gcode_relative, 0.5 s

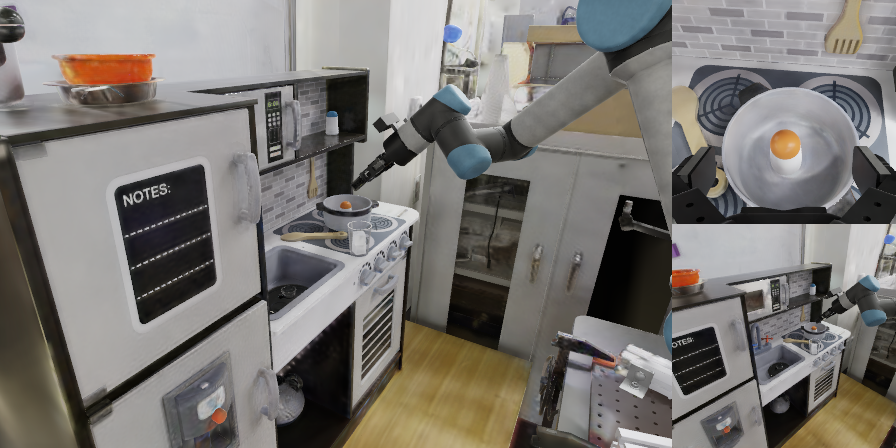R 752 -147 121, 69 12 -71, 15 -99 -2, 85. Camera 232 745 440, 51 -77 -39, -83 -56 0

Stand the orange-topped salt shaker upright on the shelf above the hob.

G91 G1 X-0.4 Y-0.4 Z-0.1 A0.2 B0.0 C0.1 S85.0
